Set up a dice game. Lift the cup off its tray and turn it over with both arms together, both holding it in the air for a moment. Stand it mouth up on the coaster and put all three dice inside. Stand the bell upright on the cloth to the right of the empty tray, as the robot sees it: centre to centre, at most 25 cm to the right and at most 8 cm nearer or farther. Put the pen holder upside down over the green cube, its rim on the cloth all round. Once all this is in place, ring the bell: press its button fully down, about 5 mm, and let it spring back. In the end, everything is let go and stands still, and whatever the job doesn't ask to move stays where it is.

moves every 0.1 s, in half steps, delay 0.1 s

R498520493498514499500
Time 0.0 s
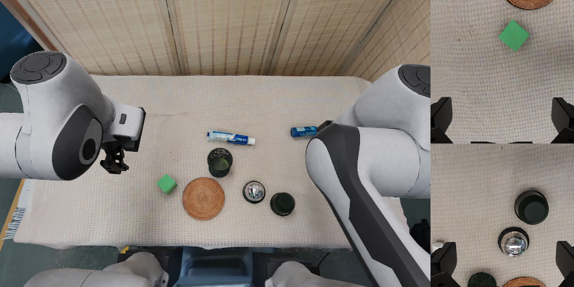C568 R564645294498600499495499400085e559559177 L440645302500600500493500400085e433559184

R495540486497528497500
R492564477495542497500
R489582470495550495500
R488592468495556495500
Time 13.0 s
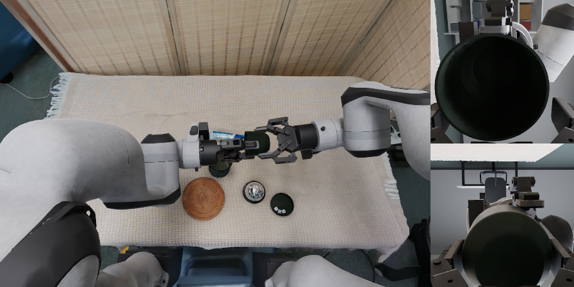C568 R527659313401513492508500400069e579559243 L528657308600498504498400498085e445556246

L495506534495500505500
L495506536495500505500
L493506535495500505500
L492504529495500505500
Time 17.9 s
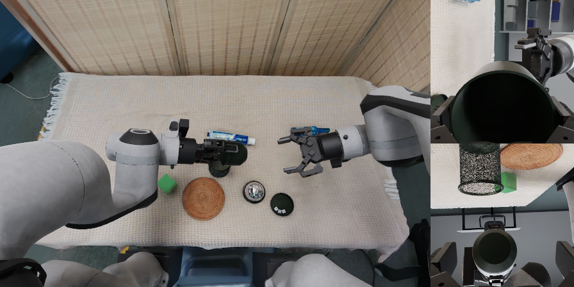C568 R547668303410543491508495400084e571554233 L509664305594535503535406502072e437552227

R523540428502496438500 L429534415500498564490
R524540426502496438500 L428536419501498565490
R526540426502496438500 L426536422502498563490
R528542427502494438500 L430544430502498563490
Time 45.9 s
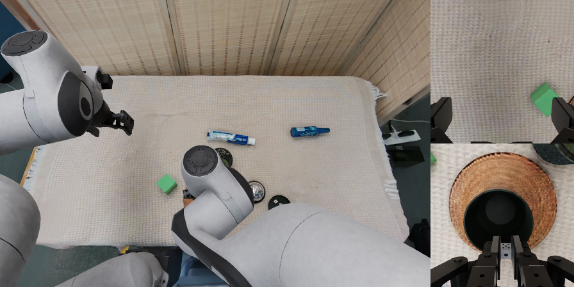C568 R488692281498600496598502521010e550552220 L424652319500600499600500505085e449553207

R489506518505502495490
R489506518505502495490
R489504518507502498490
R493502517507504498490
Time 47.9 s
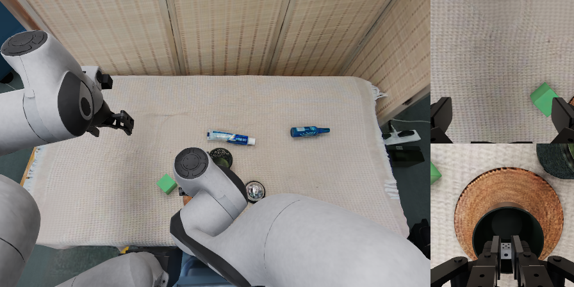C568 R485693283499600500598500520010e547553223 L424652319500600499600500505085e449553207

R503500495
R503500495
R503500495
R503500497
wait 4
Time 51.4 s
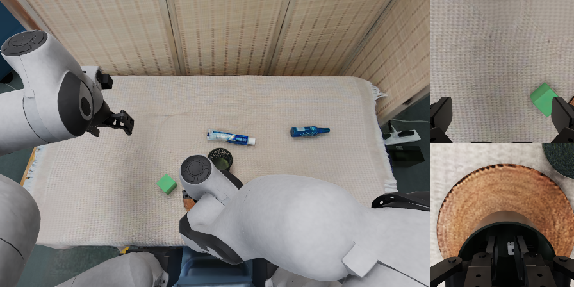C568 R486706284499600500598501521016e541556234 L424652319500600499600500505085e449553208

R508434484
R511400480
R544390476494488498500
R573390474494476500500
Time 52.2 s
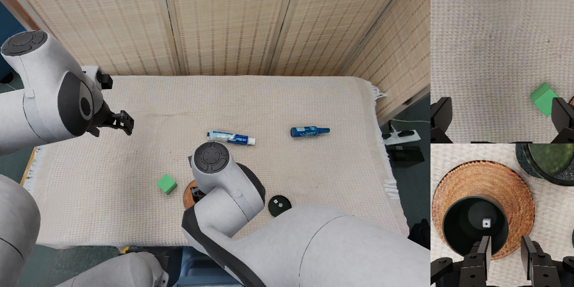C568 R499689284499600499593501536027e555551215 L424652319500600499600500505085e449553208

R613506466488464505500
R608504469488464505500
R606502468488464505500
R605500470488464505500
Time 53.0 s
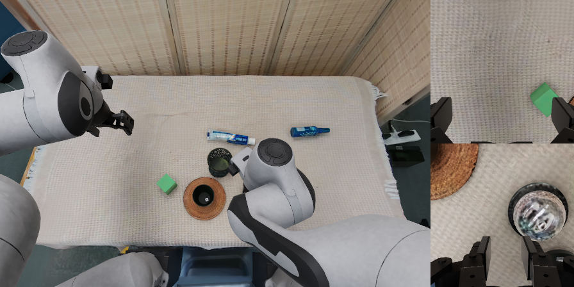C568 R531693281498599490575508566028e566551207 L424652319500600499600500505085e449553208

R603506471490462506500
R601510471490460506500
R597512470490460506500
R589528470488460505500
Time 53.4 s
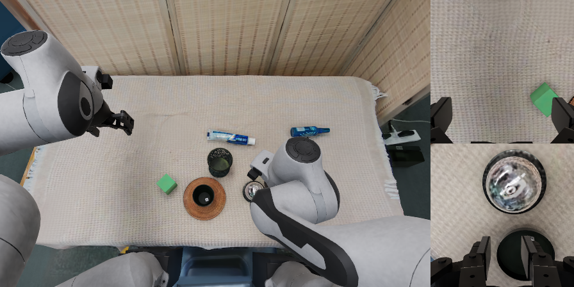C568 R545694280499599487563511577028e568551206 L424652319500600499600500505085e449553208

R576538471488462505500
R555536473490470506500
R539544479491474504500
R528546487493476502500
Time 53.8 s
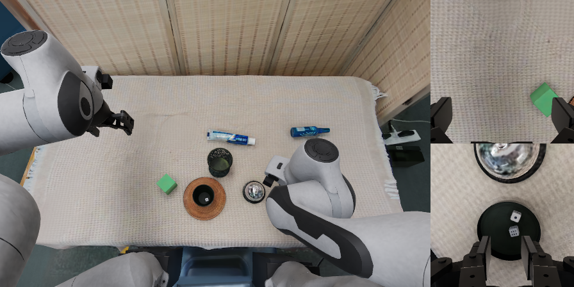C568 R554698277499598482551516585028e569551209 L424652319500600499600500505085e449553208

R523546490495478503500
R519544491495482503500
R517538492495484503500
R512532493495486503500
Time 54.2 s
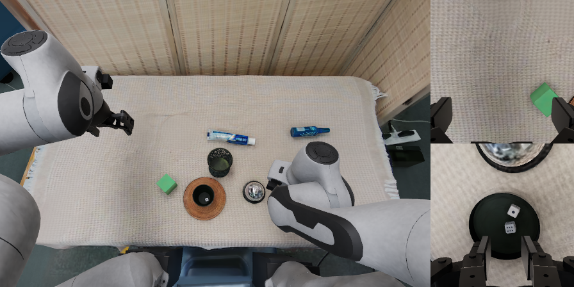C568 R557705276500598481543517589028e567551217 L424652319500600499600500505085e449553208

R509526496497488503500
R507524498497490503500
R506524500497490503500
R504520499497492503500
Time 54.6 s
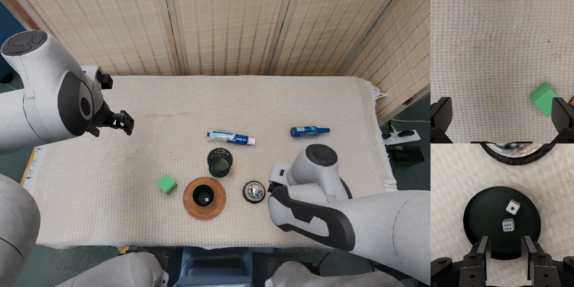C568 R559707276501598480539518590028e565551221 L424652319500600499600500505085e449553208

R501516498497494503500
R498510499
R496508499
R496504499
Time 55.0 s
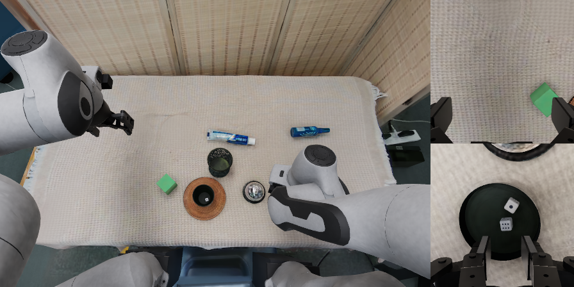C568 R559709276502598480538518591028e564552224 L424652319500600499600500505085e449553208

R496504499
R496504499
hold
hold
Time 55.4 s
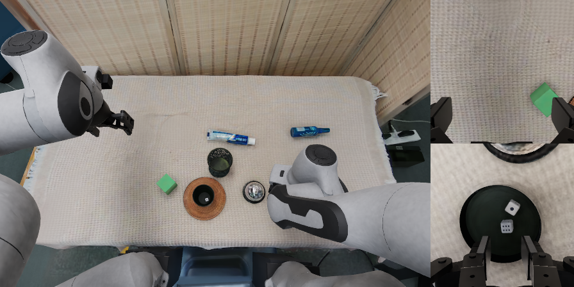C568 R559709276500598479537519591028e564552225 L424652319500600499600500505085e449553208

hold
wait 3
R492500500502500499500
R483502502505502497500
R484502500
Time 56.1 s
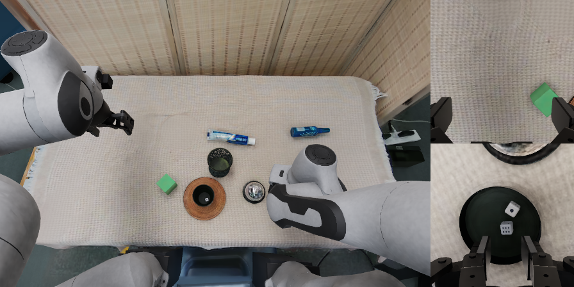C568 R558709276500598480536519591028e564552225 L424652319500600499600500505085e449553208

R486502496
R488508493
R486514490
R488520491
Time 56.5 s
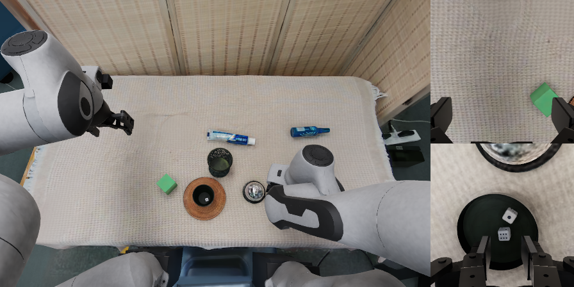C568 R557710277501598481537517591028e563552227 L424652319500600499600500505085e449553208

R490522491
R494524492
R496522493
R497520495
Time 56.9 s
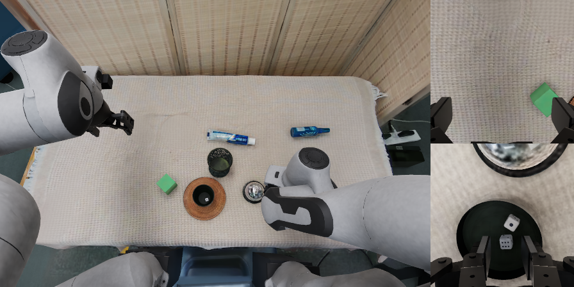C568 R556713276501598481538517591028e561553230 L424652319500600499600500505085e449553208

R501514496
R504508499
R502504499
hold
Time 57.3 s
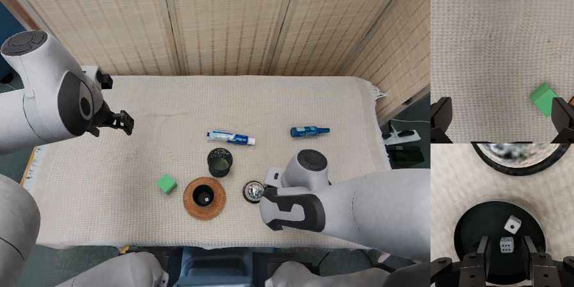C568 R556715276502598481538517591028e559553232 L424652319500600499600500505085e449553208

hold
hold
R499500502499498502472
R500500500499498502472
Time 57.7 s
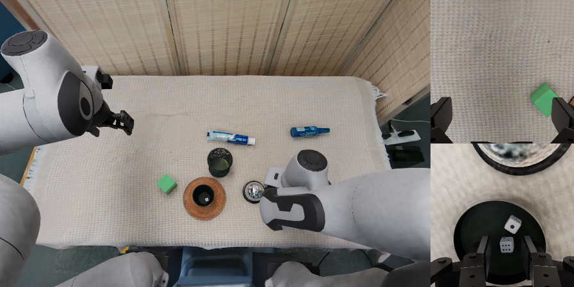C568 R556715276501598481538517591025e559553232 L424652319500600499600500505085e449553208

R500500500500498500475
R502500501500498500484
R505494497500500500491
R510488494500500500490
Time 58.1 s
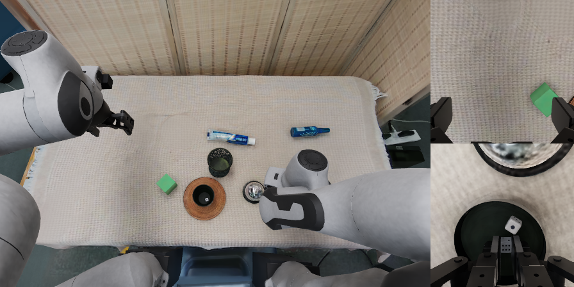C568 R556715276501598481537517591010e559553232 L424652319500600499600500505085e449553208

R508480494500500500490
R506474493
R500436492500496500490
R495400488500494500490
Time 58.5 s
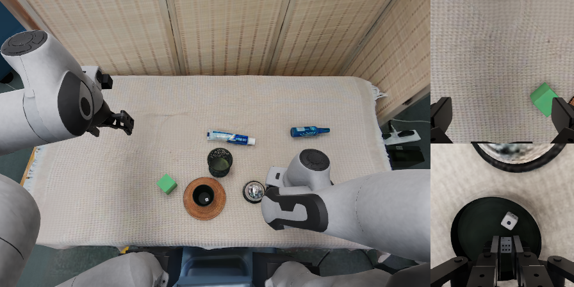C568 R557713276502598481536517592010e562553227 L424652319500600499600500505085e449553208

R471374492503482503490
R451360497509472506490
R428390497511468505490
R414424496509466505490
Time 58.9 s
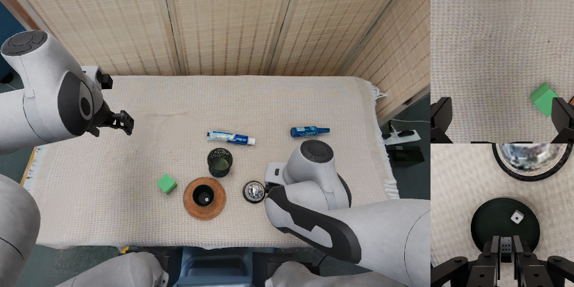C568 R550696279501599485523515596010e569551210 L424652319500600499600500505085e449553208

R412458489506466502490
R409482486504468501490
R406490487502470501490
R406490494501472502490
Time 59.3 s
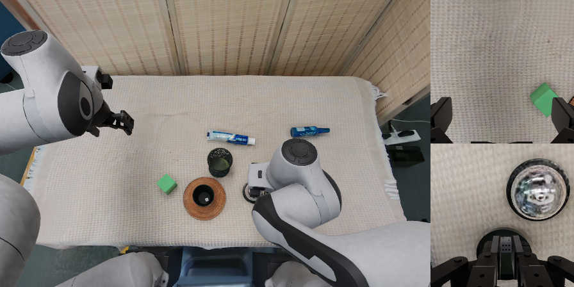C568 R536692278503599489505511599010e571552205 L424652319500600499600500505085e449553208

R404490503503472503490
R404492510503472503490
R406494512503472503490
R404496512503470503490
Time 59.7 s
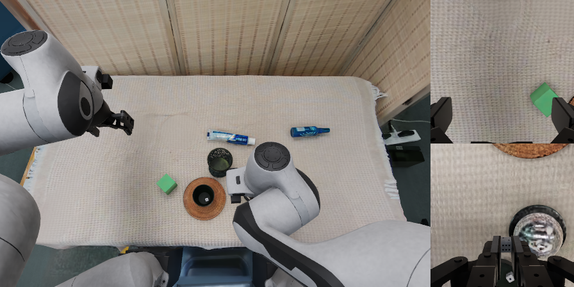C568 R524690278502600492492509599010e569551208 L424652319500600499600500505085e449553208

R403498514503470503490
R406500512504472501490
R403500514504472501490
R401502513504470501490
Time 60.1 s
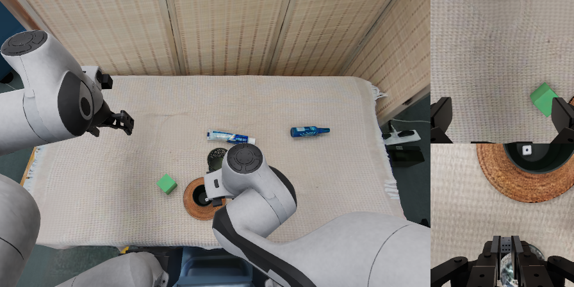C568 R510690280502600495477505597010e564551213 L424652319500600499600500505085e449553208

R403502514503472503490
R433504511502480501490
R441504511502484501490
R449502511502484501490
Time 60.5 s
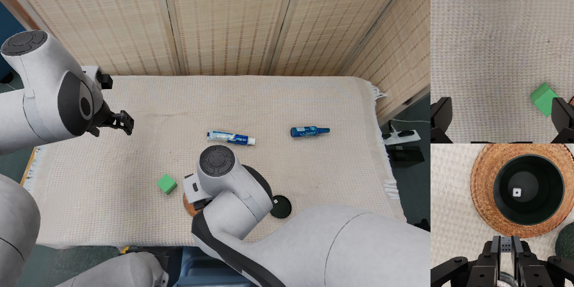C568 R498690281502600497464503593010e558551218 L424652319500600499600500505085e449553208

R447500511501484502490
R454500509501488502490
R461506506501488502490
R469510506502490501490
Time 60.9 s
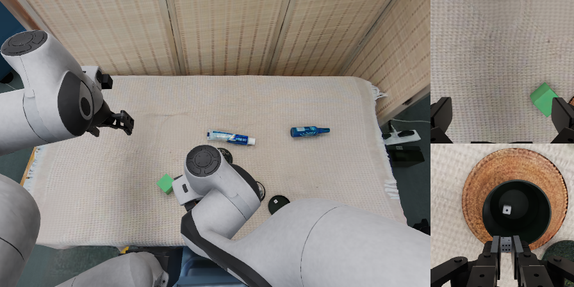C568 R491690282501600498457502590010e554551221 L424652319500600499600500505085e449553208

R476512506500490500490
R478512505500492500490
R480512505502492501490
R480512505501492502490
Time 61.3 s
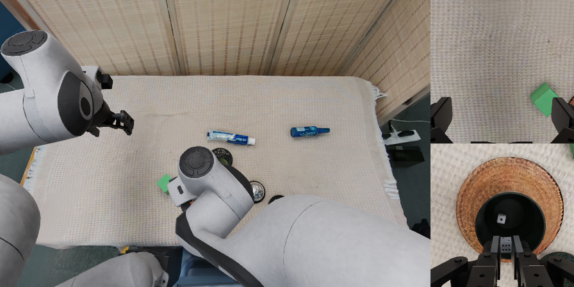C568 R488692282501600499453501588010e551552223 L424652319500600499600500505085e449553208

R480510505501492502490
R484506504
R489502503
R491498502
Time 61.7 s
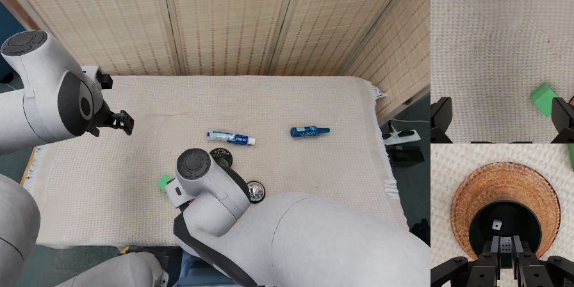C568 R487694283500600500450501586010e549552224 L424652319500600499600500505085e449553208

R493496502
R496496501
hold
hold
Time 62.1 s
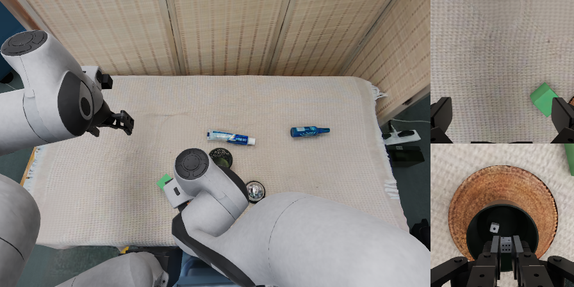C568 R485693283500600500449500586010e548552224 L424652319500600499600500505085e449553208

hold
hold
hold
hold
hold
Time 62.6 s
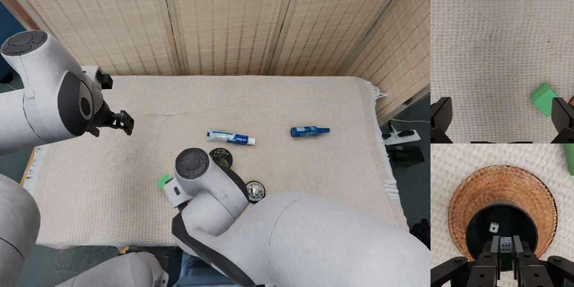C568 R486693283500600500450500586010e548552224 L424652319500600499600500505085e449553208

hold
R500506494
R499512487
R501530488
R501548490
R502562492
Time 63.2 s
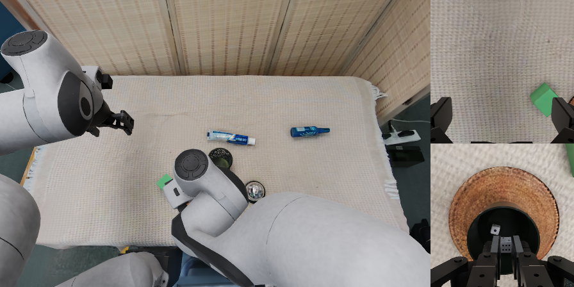C568 R485696282500600500449500586010e546553226 L424652319500600499600500505085e449553208

R503570495
R502562494
R501552496
R497532495
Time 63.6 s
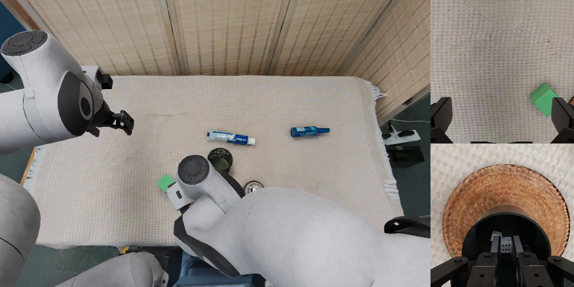C568 R486705282500600499450501587010e541555230 L424652319500600499600500505085e449553208

R495516495
R493506496500500500514
R493502496501500502507
R493502496501500502507
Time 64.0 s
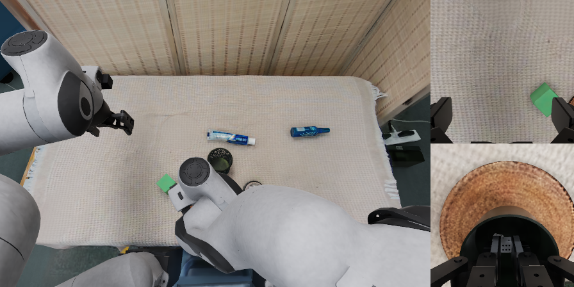C568 R487706282501600499450501587017e539556231 L424652319500600499600500505085e449553208

R493502496
R495502497
R499502498
hold
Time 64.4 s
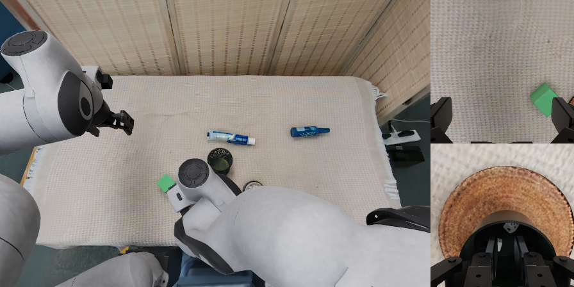C568 R485706281500600500449500586016e538556231 L424652319500600499600500505085e449553208

R504502501
R504502501
R504500501
hold
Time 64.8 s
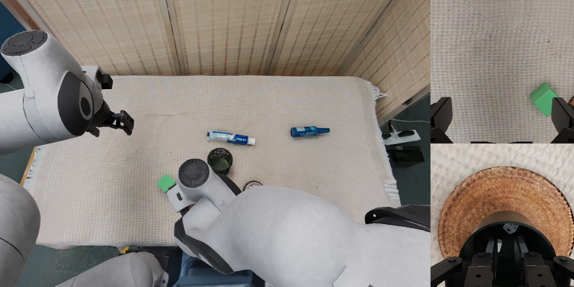C568 R485707282500600500450500587016e538556231 L424652319500600499600500505085e449553208

hold
R501500498
R507494496
R512488493
R512478493
R510470494
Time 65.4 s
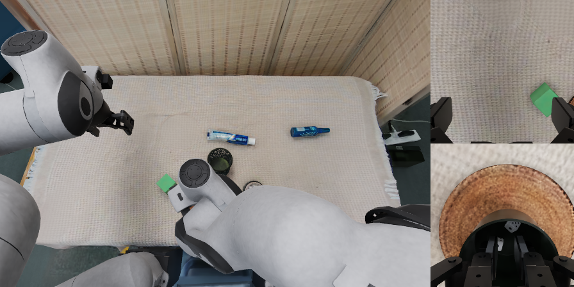C568 R486707281500600500450500587016e539556231 L424652319500600499600500505085e449553208

R507432496
R507396496
R526386495499508496500
R545386493497518495500
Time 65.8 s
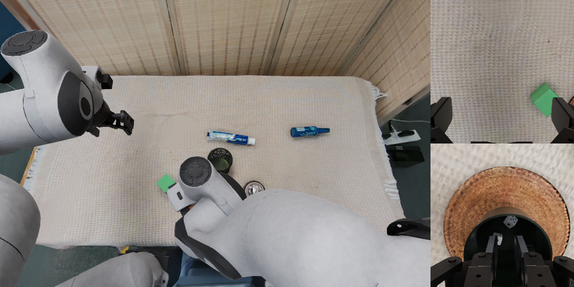C568 R486698281499600500451499587016e545554226 L424652319500600499600500505085e449553208

R574420493498532493500
R598454489496542493500
R613482487496548491510
R618496486494550490510
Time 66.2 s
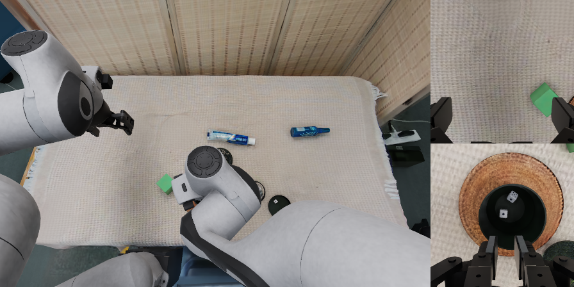C568 R495690282499600498469501595019e556551219 L424652319500600499600500505085e449553208

R616500485494552490507
R613498487494552490500
R611496486494552490500
R611496488494552490500
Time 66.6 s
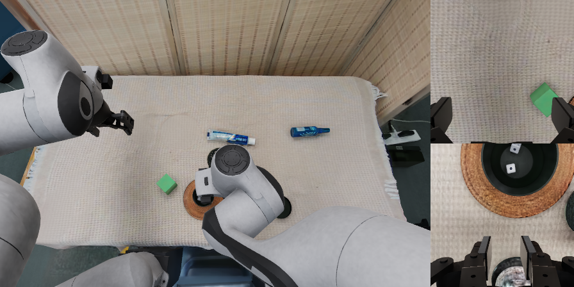C568 R510692281502600496496505600026e562551214 L424652319500600499600500505085e449553208

R611496488494554490500
R609496488494554492500
R609496486496554493500
R607496485496552493500
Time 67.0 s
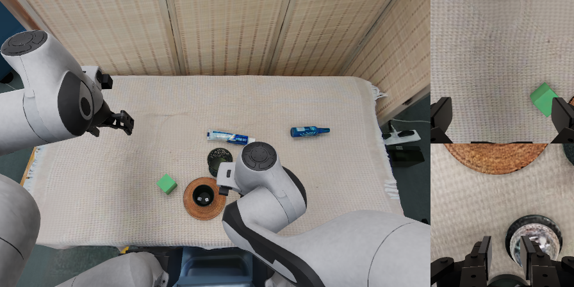C568 R525693281503600492525507597026e565551210 L424652319500600499600500505085e449553208

R607498485494552492500
R606498485494552492500
R599504485494554492500
R593510485494554492500
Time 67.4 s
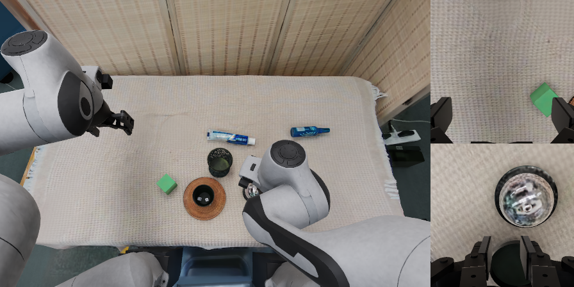C568 R540694280503599490551507586026e567551207 L424652319500600499600500505085e449553208

R578524486494554492500
R566536486494552492500
R544532491494536492500
R530540496496530493500
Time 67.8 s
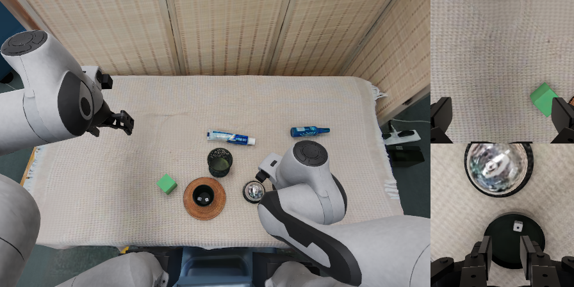C568 R550698278502599487572508569026e567551208 L424652319500600499600500505085e449553208

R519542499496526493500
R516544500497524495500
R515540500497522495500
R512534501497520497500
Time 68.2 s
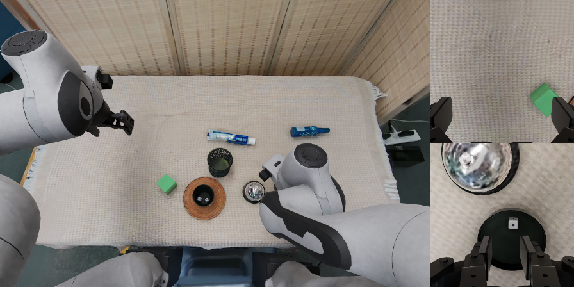C568 R551703278502599486580507560026e564551215 L424652319500600499600500505085e449553208

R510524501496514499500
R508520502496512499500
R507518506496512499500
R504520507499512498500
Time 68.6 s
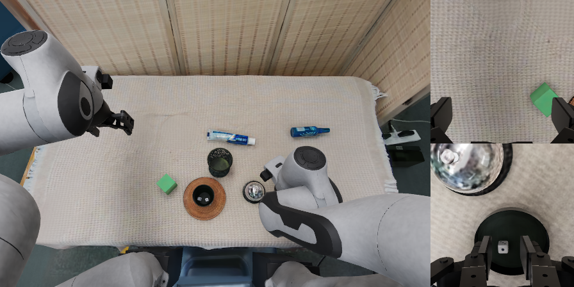C568 R552706277502599484584507554026e563551220 L424652319500600499600500505085e449553208

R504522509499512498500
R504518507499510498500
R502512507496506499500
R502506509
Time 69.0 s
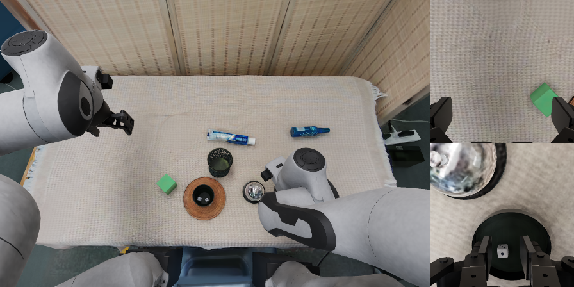C568 R552709277502599484586506550026e562551223 L424652319500600499600500505085e449553208

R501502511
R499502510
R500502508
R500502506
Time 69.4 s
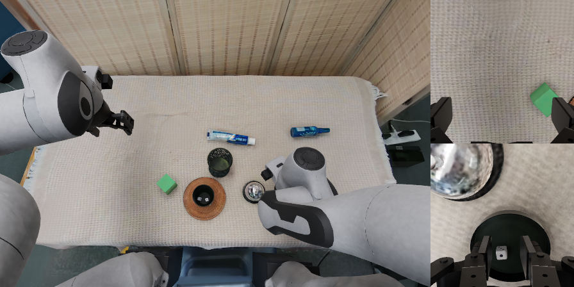C568 R552709278502599484587506549026e561552225 L424652319500600499600500505085e449553208

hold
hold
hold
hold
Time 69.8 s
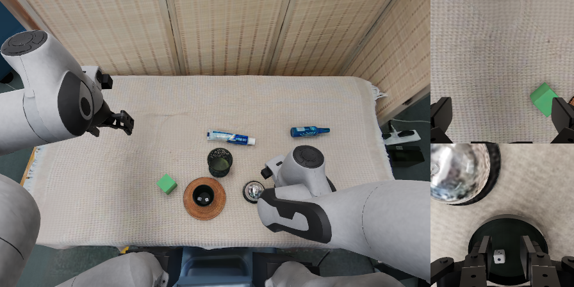C568 R552710279502599484587506549026e561552226 L424652319500600499600500505085e449553208

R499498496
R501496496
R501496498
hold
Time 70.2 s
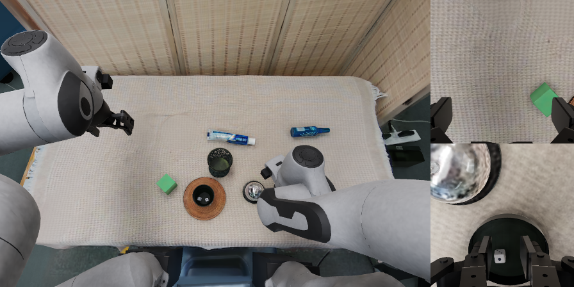C568 R553710278502599483587507549026e561552226 L424652319500600499600500505085e449553208

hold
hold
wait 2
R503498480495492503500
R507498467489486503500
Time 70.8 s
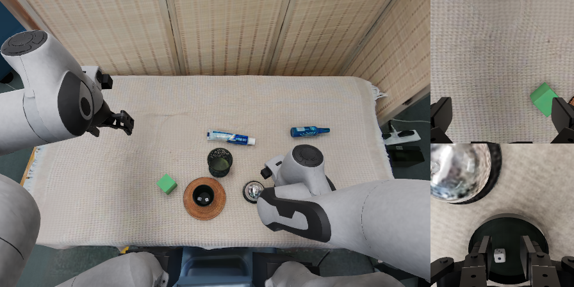C568 R553709278502598482586507550026e561552226 L424652319500600499600500505085e449553208

R507500465489486503500
R506500469491488502500
R505500474493490502500
R503500480496492501500
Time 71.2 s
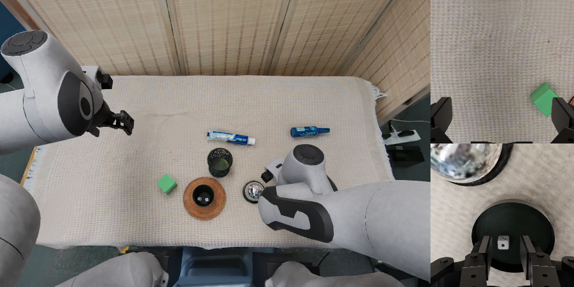C568 R554709274502597476582512556026e561552225 L424652319500600499600500505085e449553208

R502500486
R499506489
R498514491
R498520491
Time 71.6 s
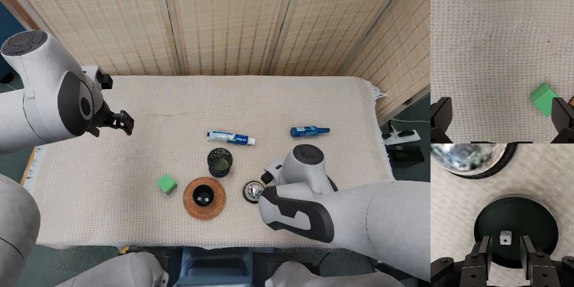C568 R554709273502597475581512557026e561552225 L424652319500600499600500505085e449553208

R498524491
R500530494
R501528496
R501528498
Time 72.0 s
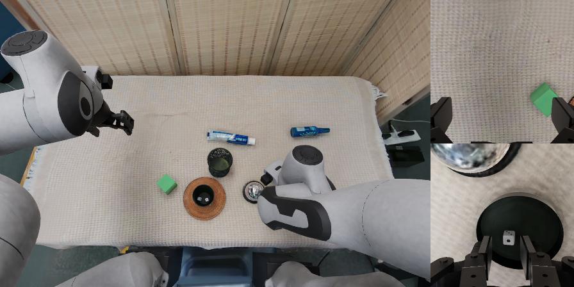C568 R553711272502597474581514557026e560552227 L424652319500600499600500505085e449553208

R502528501
R501524502
R503522503
R503518503
